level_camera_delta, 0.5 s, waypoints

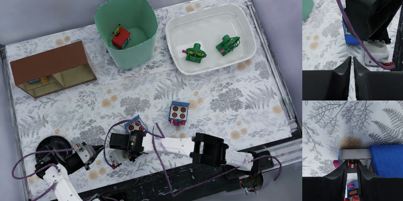R -31 1363 137, -5 100 -1, -55 -2 83, 17. L -185 1225 110, 79 29 55, 57 0 -82, 4. Camera 1387, 0 97 23, 100 0 0

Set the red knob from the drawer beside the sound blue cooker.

R503496504501501500483 L500501500500500500499
